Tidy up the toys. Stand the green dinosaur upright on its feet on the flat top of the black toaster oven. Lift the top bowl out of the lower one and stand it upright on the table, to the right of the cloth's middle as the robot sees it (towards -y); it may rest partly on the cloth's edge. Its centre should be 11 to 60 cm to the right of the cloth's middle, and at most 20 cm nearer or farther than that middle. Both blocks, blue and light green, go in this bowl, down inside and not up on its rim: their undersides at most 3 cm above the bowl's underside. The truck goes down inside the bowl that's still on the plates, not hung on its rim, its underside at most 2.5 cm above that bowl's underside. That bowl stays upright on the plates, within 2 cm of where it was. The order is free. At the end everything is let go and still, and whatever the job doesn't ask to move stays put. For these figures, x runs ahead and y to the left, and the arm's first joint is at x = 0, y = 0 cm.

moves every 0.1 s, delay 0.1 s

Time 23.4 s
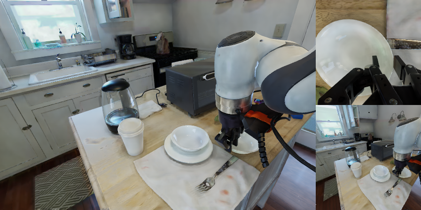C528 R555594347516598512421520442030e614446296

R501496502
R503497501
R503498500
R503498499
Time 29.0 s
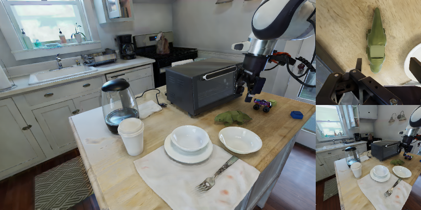C528 R581573391486599499502499400076e630444300

hold
hold
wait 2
R498510502
R496521503
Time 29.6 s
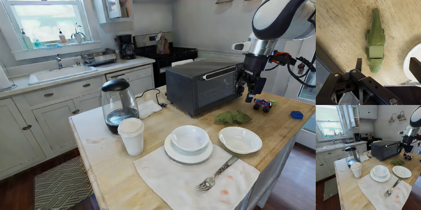C528 R582573390486599499502499400076e630444300

R493533504500501500500
R491540506500502500500
R491536507
R491534506
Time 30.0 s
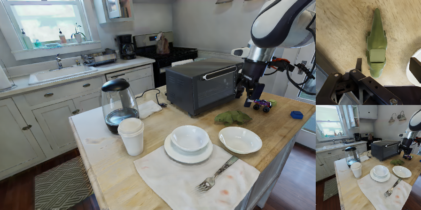C528 R581579390486599500502500400076e630445303

R491529506
R491526506
R492520506
R492518506
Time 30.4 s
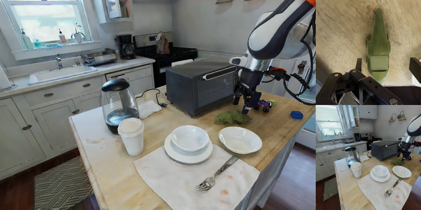C528 R580586390485599500501500400076e628448308

R492516507
R492516507
R492517507
R492518507
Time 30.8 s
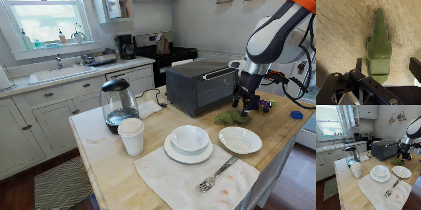C528 R580589390485599500501500400076e628449309

R492518507
R493515507
R493512507
R494509508
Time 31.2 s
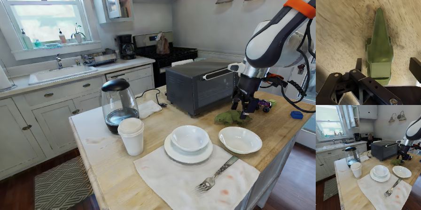C528 R579592390485599500501500400076e627450311

R494508507
R494508507
R495508506500500498460
R498506505500500499460
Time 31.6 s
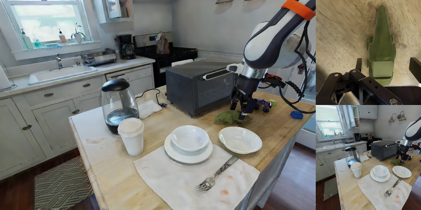C528 R578593391485599500500500400075e627451312

R500504504500500499460
R502501502500500499460
R503499501500500499460
R502498499500500500460
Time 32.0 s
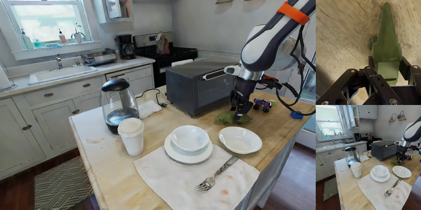C528 R578594392486599500500500400043e626453314

R501498498500500500460
R501498498500500500460
R501498498500500500460
R501498498
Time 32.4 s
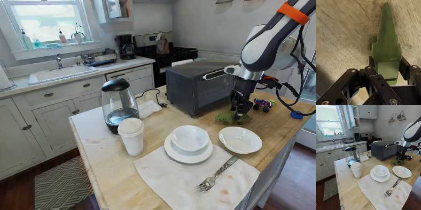C528 R578594392486599500500500400042e626452314

R501498498
R501498498
R501498498
R501498498
R501498498
R501498498
R501498498
R501498498
R500498498
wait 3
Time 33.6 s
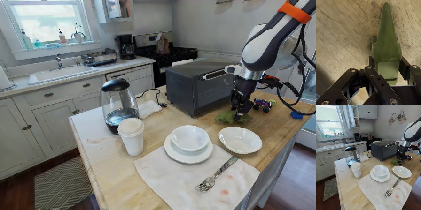C528 R578594392486599500500500400042e626452313

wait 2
R499490500
R499479501
R498458501499497500490
R498441502499495500490
R496424503500493500490
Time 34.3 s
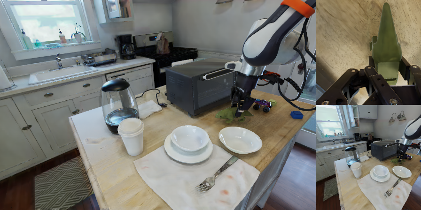C528 R578588392487599500501500400042e627450310

R496416504500491501490
R496413504500490501490
R496414505500489501490
R494416510499489501490
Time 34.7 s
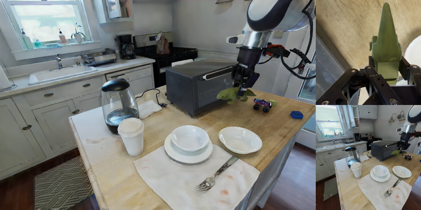C528 R577563393487599499508500400042e630443298

R491419514499489501490
R484425527499488501490
R478432538499487501490
R469453555499486501490
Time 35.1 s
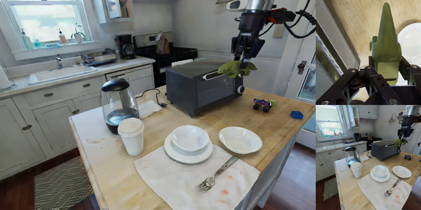C528 R574537395487599499517501401042e631441292

R462474570499486500490
R456503581498487500490
R452524588497487500490
R455540585497488500490
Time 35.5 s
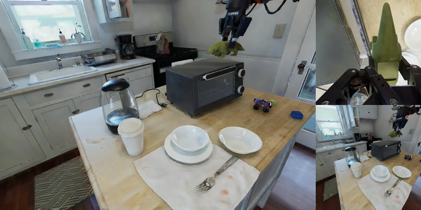C528 R565524409487599498528502404042e627446303

R459547580497490501490
R469545564498492501490
R478538550499493501490
R488530533499495501490
